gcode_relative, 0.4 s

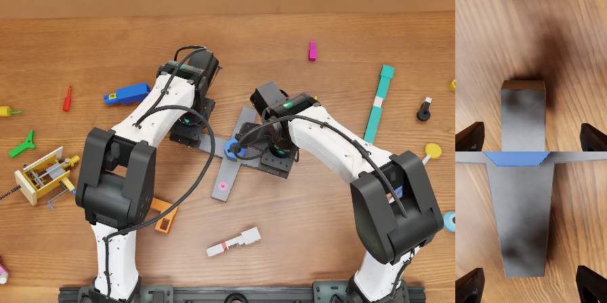R 311 -88 55, 2 1 -100, 94 -35 2, 71. L 383 104 56, 2 -1 -100, 94 -33 2, 71. Camera 21 36 913, 34 -1 -94, -2 -100 0

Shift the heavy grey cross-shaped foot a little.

T1 G91 G1 X-0.5 Y0.1 Z-15.3 A-0.1 B-0.4 C0.1 S69.9
T2 G91 G1 X-0.4 Y0.1 Z-15.5 A-0.4 B-0.2 C0.0 S70.3
